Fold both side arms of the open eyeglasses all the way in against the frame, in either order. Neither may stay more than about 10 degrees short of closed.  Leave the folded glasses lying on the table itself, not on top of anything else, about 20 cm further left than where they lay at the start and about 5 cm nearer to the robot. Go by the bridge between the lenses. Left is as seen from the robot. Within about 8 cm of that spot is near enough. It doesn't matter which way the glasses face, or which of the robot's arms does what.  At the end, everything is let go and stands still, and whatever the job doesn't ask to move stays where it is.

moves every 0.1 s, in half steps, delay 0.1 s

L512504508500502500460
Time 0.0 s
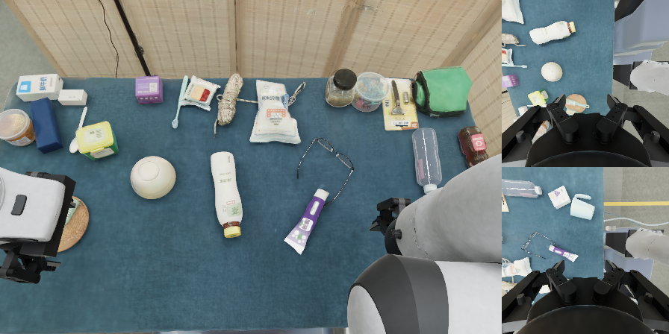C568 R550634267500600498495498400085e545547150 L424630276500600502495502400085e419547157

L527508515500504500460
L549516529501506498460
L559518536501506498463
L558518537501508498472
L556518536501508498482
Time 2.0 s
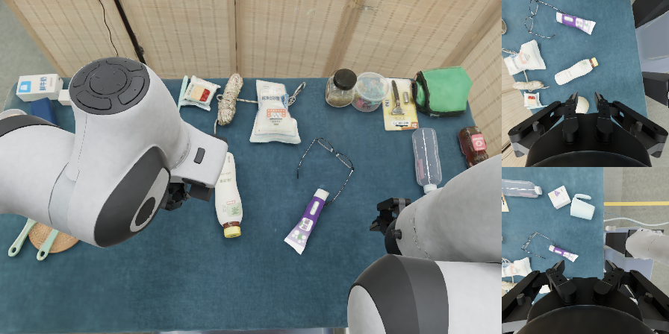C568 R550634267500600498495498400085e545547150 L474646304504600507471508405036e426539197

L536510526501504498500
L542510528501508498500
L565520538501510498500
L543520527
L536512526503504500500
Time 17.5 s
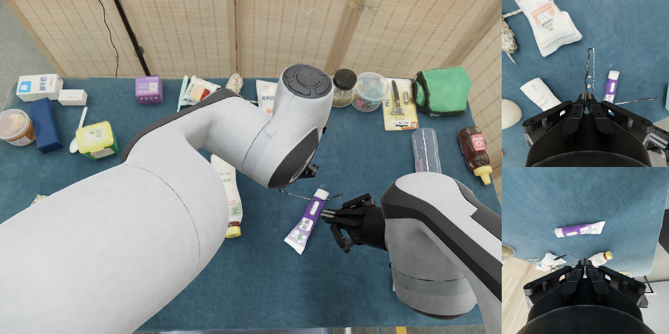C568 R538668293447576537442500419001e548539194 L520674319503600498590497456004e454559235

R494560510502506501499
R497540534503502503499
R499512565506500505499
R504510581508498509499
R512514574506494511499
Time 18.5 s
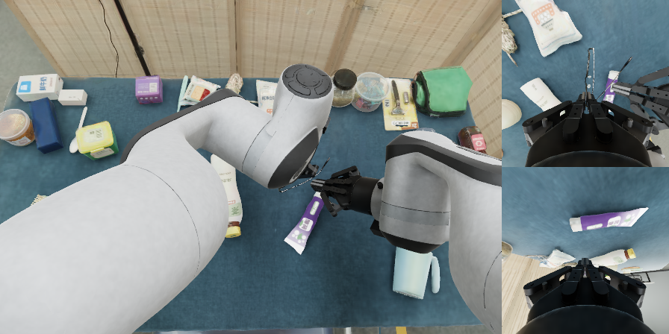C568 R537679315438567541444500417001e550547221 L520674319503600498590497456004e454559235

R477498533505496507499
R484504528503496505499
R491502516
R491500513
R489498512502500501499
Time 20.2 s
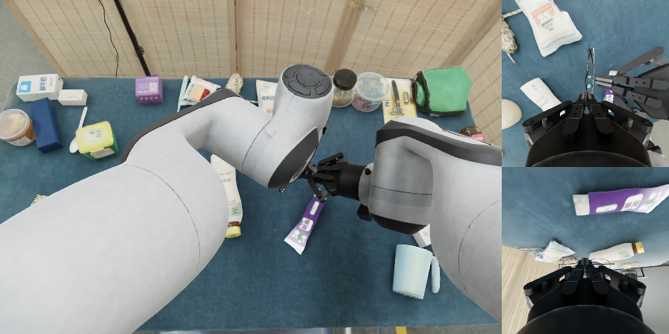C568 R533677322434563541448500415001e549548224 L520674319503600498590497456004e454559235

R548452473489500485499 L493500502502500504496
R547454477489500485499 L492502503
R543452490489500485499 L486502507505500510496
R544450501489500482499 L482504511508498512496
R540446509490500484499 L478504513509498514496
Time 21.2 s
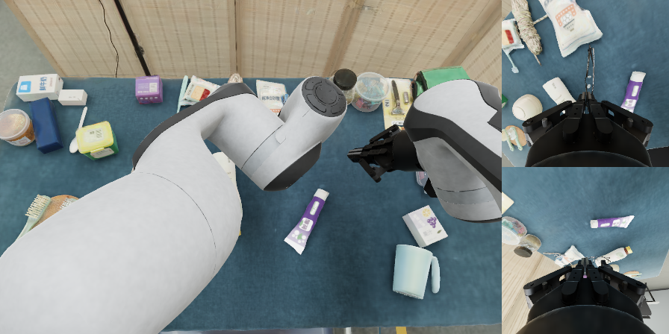C568 R554651322453584529448500415001e550541207 L510677324482598510588521457004e457561234

R512486505 L474552515510500516496
R502494501 L492552509506500508496
L498526506
L498522506
L500522503
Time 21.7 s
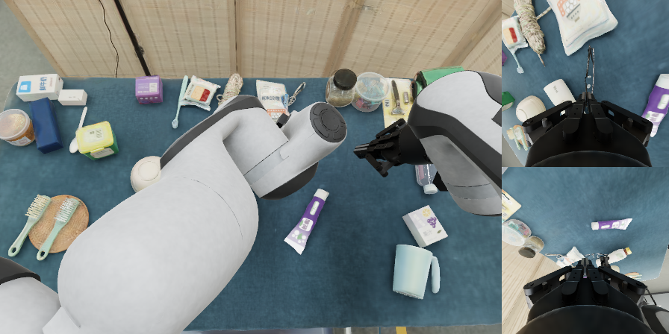C568 R555650323455585528447500415001e550541206 L506687326474596514586529458004e462565236

L502528501
L502524501503500503496
L500516503
L500514503
L500516503
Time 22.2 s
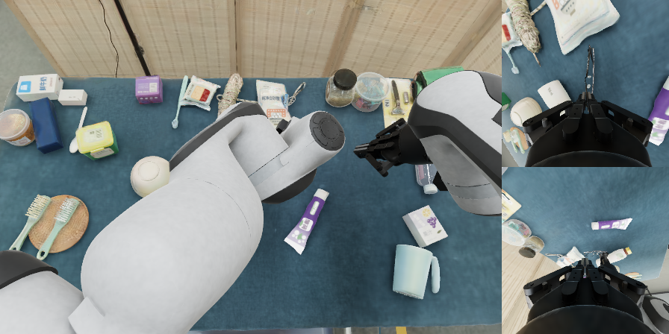C568 R555650323455585528447500415001e550541206 L506693326473595514585531458004e464568238

L500510503
L502512501
L502514501
L500512503
L502504504
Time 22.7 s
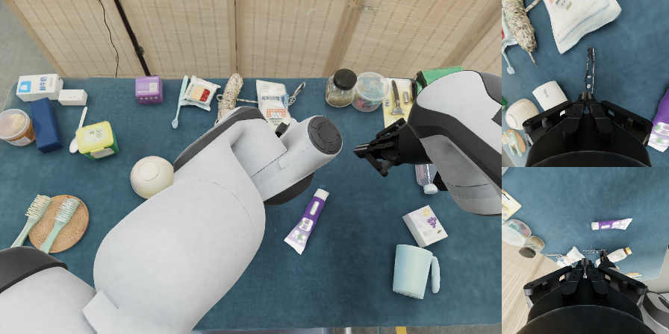C568 R555650323455585528447500415001e550541206 L506697326473595514585531458004e464569238

L502498504
hold
hold
hold
L500500500500500500518
L501500498500500500518
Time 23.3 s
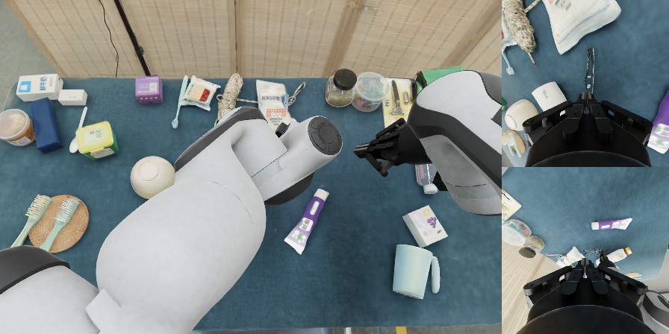C568 R555650323455585528447500415001e550541206 L506696326473595515585531458005e465569239

L504500498500500500538
L504500498500500500529
L505500497500500500540
L503500497500500500532
L504494495500500500540
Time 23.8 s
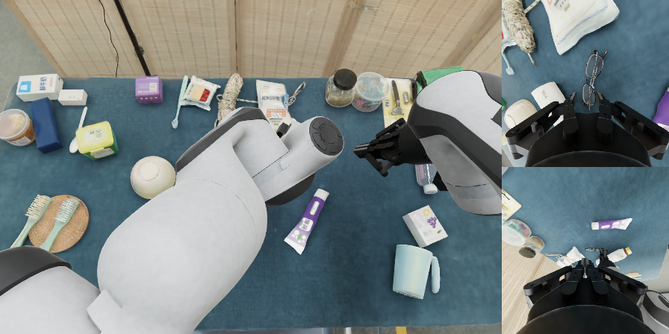C568 R555650323455585528447500415001e550541206 L507696326473595515585531458049e465569238

L505488497500500500536
L509468492500500500527
L511450491498500499518
L509434489495500493509
L504428493492500491500
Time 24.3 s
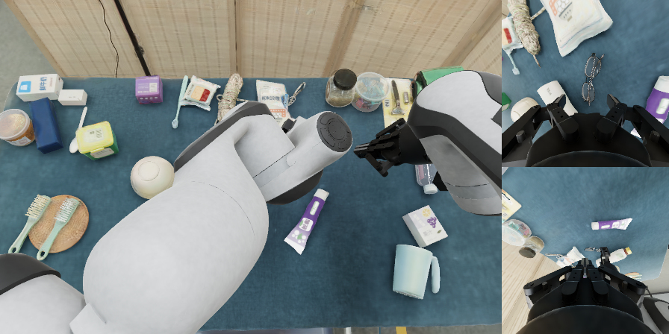C568 R555650323455585528447500415001e550541206 L510687325475596514586529458085e462565236

L498428496492500488500
L500428494492500488500
L502448491494500489500
L501468493495500493500
L501492496
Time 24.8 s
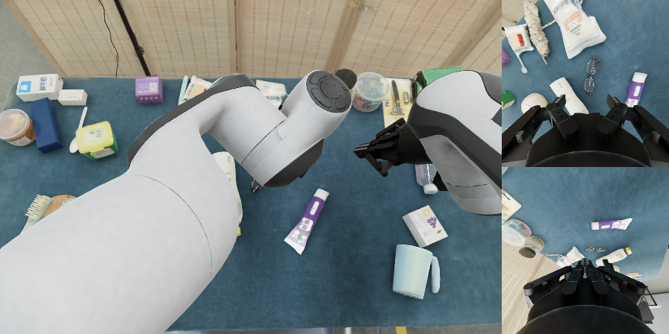C568 R555650323455585528447500415001e550541206 L510672325483598510588520457085e456559233

L501500496
hold
hold
hold
hold
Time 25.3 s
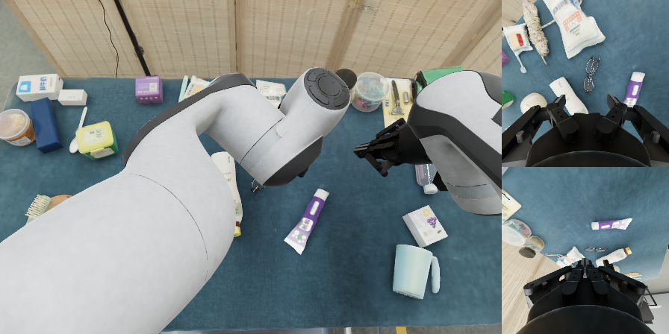C568 R555650323455585528447500415001e550541206 L510672324484598509588519457085e455558232

hold
hold
hold
hold
hold
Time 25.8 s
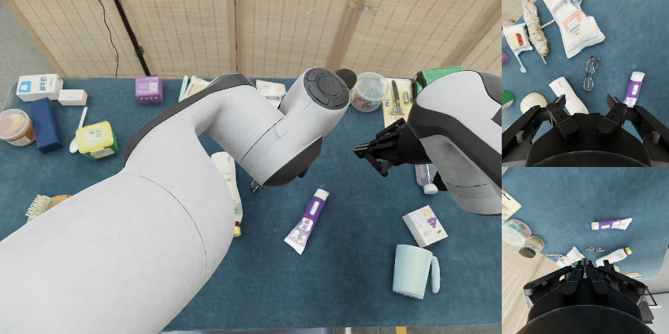C568 R555650323455585528447500415001e550541206 L510671324484598509588519457085e455558232

hold
hold
hold
hold
hold
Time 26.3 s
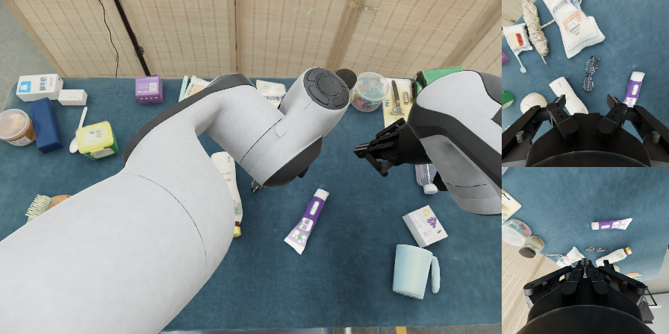C568 R555650323455585528447500415001e550541206 L510671324484598509588519457085e455558232

done
